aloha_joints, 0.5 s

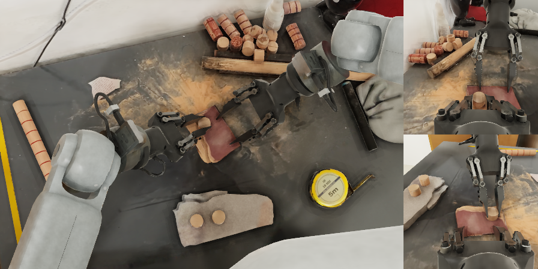R joints 8 49 -92 72 45 25 -45, 370 -49 12, -26 73 -63, 94 35 1, 56. L joints 66 -69 -9 -98 14 24 47, 384 -5 20, 33 -70 -63, -90 -43 1, 23. Camera 111 31 1076, 23 -3 -97, -12 -99 0
[1.147, -1.208, -0.156, -1.705, 0.241, 0.413, 0.822, 0.26, 0.145, 0.858, -1.610, 1.257, 0.786, 0.439, -0.791, 0.62]

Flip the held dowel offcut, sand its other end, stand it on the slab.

[1.247, -1.213, -0.125, -1.796, 0.276, 0.437, 0.770, 0.10, 0.142, 0.860, -1.613, 1.255, 0.785, 0.431, -0.787, 0.63]
